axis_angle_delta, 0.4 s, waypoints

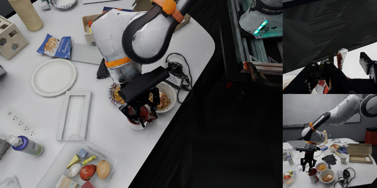R 469 541 194, -42 48 -77, 76 65 0, 50. Camera 479 749 785, 3 -45 -89, -100 -9 1

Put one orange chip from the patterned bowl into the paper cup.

position: 0.0 -0.3 0.3; rotation: 0.18 0.97 -0.14 0.4; gripper: 5.0
